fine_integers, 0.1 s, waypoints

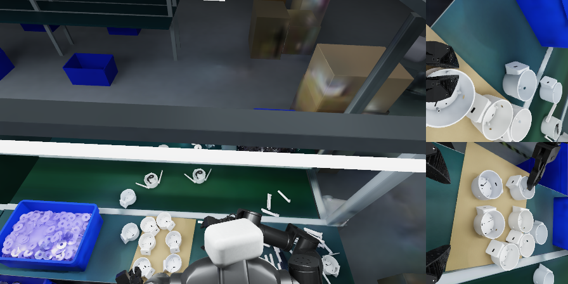R 272 103 166, -2 66 -75, 100 2 -2, 92. L 155 449 55, 68 28 -68, 45 -89 9, 9. Camera -71 73 1383, 63 -4 -77, -3 -100 2
27194,10308,16557,-17869,-18013,-6550,9197,15520,44923,5461,-26897,-7064,-12128,893

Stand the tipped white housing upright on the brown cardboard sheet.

27236,10241,16578,-17879,-18002,-6547,9200,15505,44962,5073,-26986,-7075,-12064,0
